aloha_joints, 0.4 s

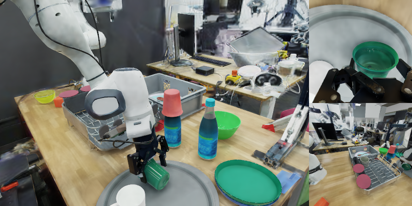R joints 36 43 -34 -131 40 166 49, 507 -96 29, 4 -23 -97, 98 19 0, 88. Camera 236 -520 515, 51 75 -42, 81 -58 -6
[0.625, 0.758, -0.592, -2.278, 0.695, 2.897, 0.864, 1.00]

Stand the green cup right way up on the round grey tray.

[0.704, 0.818, -0.640, -2.290, 0.688, 2.939, 0.924, 0.54]
